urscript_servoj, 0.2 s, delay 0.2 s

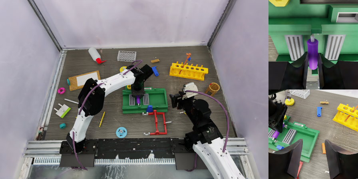R joints 19 15 21 -16 0 0, 224 -223 202, 92 34 -19, 35 -94 0, 48. L joints -48 127 105 -60 -8 -50, 288 -27 60, 19 -1 -98, 3 -100 2, 20. Camera -171 -29 950, 50 2 -87, -1 -100 -3
servoj([0.3398, 0.2644, 0.3602, -0.2731, -0.0014, -0.0049]) # right
rq_move(116) # right
servoj([-0.8443, 2.2154, 1.8393, -1.0558, -0.1406, -0.8688]) # left
rq_move(198) # left

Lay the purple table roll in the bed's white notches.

servoj([0.3412, 0.2590, 0.3615, -0.2684, 0.0003, -0.0055]) # right
servoj([-0.8450, 2.2339, 1.8543, -1.0575, -0.1349, -0.8642]) # left
rq_move(241) # left
